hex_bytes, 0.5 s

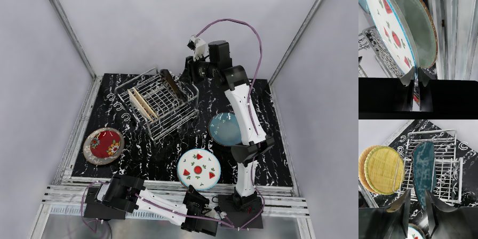R 24 597 560, -72 45 54, 67 24 70, 22. L 63 915 185, 28 66 69, -25 75 -61, 4. Camera 994, 1 86 51, 100 -1 0

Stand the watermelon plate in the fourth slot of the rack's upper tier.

800800800800800800C067F48117EA7EF7FF806FFF
